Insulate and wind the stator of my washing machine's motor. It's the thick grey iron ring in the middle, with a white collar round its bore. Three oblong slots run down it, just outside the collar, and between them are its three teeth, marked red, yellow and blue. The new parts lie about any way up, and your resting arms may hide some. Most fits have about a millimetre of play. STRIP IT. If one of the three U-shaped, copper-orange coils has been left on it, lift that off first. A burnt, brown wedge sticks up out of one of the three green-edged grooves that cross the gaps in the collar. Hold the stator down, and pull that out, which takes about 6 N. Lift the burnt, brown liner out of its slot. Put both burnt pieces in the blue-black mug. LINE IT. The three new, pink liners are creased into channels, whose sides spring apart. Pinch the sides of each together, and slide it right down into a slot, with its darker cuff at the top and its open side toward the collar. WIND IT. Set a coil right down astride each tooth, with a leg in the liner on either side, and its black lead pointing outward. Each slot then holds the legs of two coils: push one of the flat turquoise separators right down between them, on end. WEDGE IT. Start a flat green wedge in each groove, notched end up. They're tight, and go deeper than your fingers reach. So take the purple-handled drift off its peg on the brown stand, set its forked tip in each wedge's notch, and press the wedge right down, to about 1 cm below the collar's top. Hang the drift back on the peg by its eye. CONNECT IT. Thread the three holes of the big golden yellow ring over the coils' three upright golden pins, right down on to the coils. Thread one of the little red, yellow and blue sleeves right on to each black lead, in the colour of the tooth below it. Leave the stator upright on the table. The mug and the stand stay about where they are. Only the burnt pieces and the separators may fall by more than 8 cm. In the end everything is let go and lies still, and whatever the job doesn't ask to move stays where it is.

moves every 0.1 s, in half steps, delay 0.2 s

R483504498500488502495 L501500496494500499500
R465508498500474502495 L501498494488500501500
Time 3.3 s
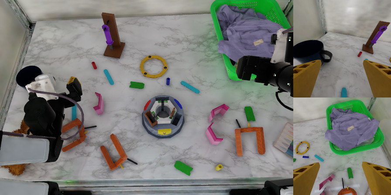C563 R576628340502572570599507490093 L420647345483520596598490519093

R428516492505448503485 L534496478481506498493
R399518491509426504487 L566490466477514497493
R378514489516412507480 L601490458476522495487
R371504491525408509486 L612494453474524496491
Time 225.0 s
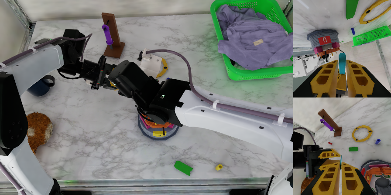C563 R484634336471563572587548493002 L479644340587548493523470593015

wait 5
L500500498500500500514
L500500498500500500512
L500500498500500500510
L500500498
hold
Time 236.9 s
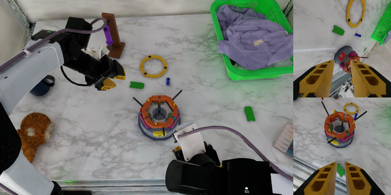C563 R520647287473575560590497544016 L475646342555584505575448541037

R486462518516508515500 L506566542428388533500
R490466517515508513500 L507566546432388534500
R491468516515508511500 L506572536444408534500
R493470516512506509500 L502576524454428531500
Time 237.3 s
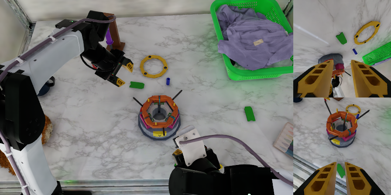C563 R519647287470573562589498545016 L480653352546589501544476586037

R495472514511506510500 L489578505467454526500
R496478511508506506500 L483576496477472524500
R497484507505504505500 L478558493486484520500
R497490503 L478548495490492519500
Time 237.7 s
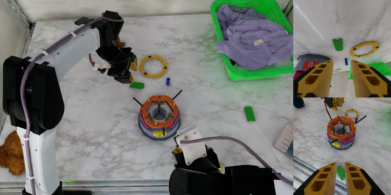C563 R518645288469569566590499544016 L482661355541591498520493598037

R494492499 L481544496493496516500
R494494499 L481542498493498516500
R494494499 L483542498493498516500
R494494499 L483542496493498516500
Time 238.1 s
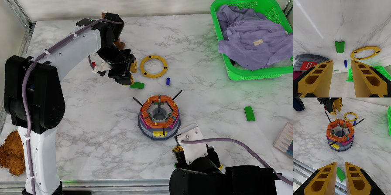C563 R519644289470568567590498543016 L482662355540591498517495598037

R496496499 L483534496495500514500
L487520497498500511500
L493506497499500506500
L497502497
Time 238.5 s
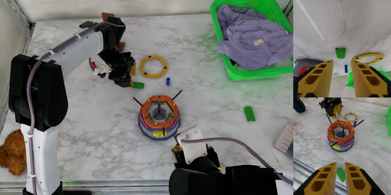C563 R518643289469567567590499543016 L480666355535593496516498599037

L499500496
L499500496
L499500496
L499500496
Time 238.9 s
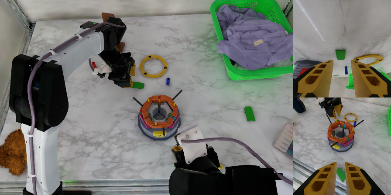C563 R518643289469567567590500543016 L480667355534594496517498599037

L499500496
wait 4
L501512498
L504522499502500500500
L503532497
L504536501502500500500
L509524512
L510516518507500496500
L510514516507500496500
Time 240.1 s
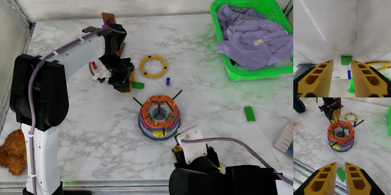C563 R518643289469567567590500543016 L479671352533594492517502599037

L508514515506500499500
L508514515506500499500
L508514515506500499500
L508514515505500497500
L509514514505500497500
L507514513
L506514509
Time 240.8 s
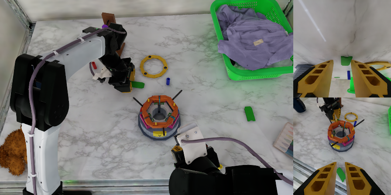C563 R518643289469567567590500543016 L479671352533594493517501599037

L503512503
L502512500
L499512496
L499512494
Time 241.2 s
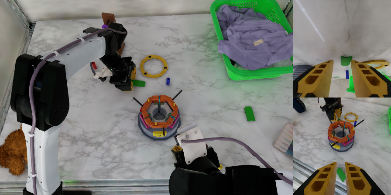C563 R518643289469567567590500543016 L480671354534594496517498599037

L499512494
L496512493
L496512493
L496512493
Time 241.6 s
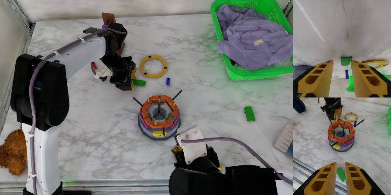C563 R518643289469567567590500543016 L480671354535594496517498599037

L496510493
L496510493
L496512493
L496514493
L496514493497500503462
L496514493497500503462
L492514483491500504484
L489514486493500506500
L489514486493500506500
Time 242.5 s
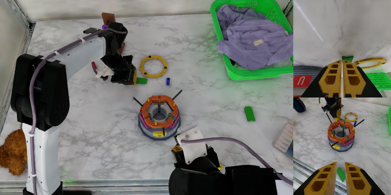C563 R518643289469567567590500543016 L482671356537593498517495598000

L491514486493500506500
L489514486493500506500
L489514486493500506500
L489514486493500506500
L490514484493500506500
L489514486493500506500
L489514486493500506500
L489514486493500506500
L488516484493500506500
L489514486493500506500
L488514484493500506500
L488514484491500506500
L489514486493500506500
L489514486493500506500
L488514484493500506540
L488514484493500506540
L489514486494500508527
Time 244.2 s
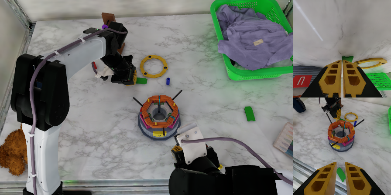C563 R518643289469567567590500543016 L482671356537593498517495598015

L487514489494500508500
L485514489494500508500
L486514491494500508500
L486514491494500508500
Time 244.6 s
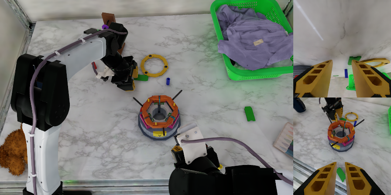C563 R518643289469567567590500543016 L482671355538593497517496598041

L486514491494500508500
L485504487494500508500
L482496486492500510500
L482478486492500510500
L480458484492500510500
L481450488494500508500
L484444491496500507500
L486446495
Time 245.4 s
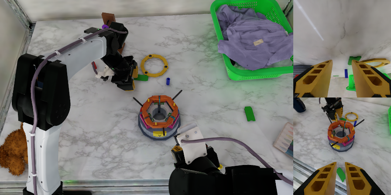C563 R518643289469567567590500543016 L481671355536593496517498599041

L488450494
L488458491
L489460490
L490460492
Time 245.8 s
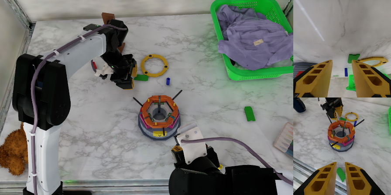C563 R518643289469567567590500543016 L481669355535594496517498599041

L490460494
L491462496
L493466496
L495474495
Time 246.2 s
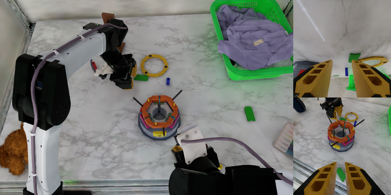C563 R518643289469567567590500543016 L481667355534594494517500599041

L497478497
L500478500
L501478504507500496500
L501482506507500496500
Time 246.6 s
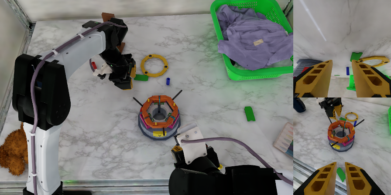C563 R518643289469567567590500543016 L480667353533594492517502599041

L501492504
L500506502
L500514500
L500514500
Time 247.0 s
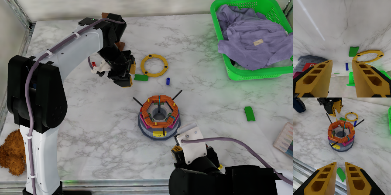C563 R518643289469567567590500543016 L480662354534594495517499599041

L500514502
L501510504
L501508506
L501506504
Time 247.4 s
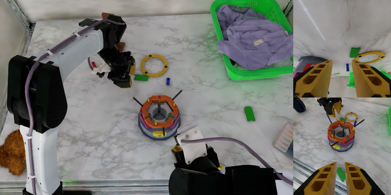C563 R518643289469567567590500543016 L480663353534594495517499599041

L500506502
L498506500
L498506500
L500506500
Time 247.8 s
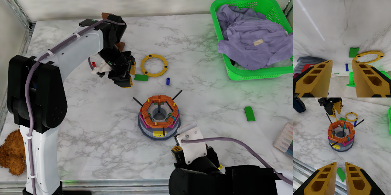C563 R518643289469567567590500543016 L480664354534594496517498599041

L503494505497500503500
L507480513495498503500
L516486535496498501500
L523504544494496501500
L516538525491496504496
L509560502485496506500
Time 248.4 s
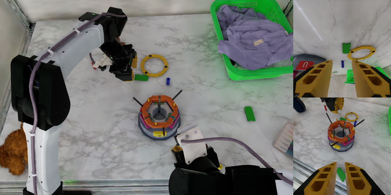C563 R518643289469567567590500543016 L483659362536593501517492598041

L503548487485496506500
L502530489488496503500
L502518491492496502500
L502514491492496502500
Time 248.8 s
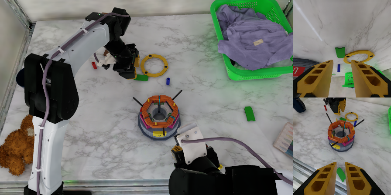C563 R518643289469567567590500543016 L484665363535594498517496598038

L504514491492496502500
L504514491492496502500
L502514491493496504500
L501512494495498503500
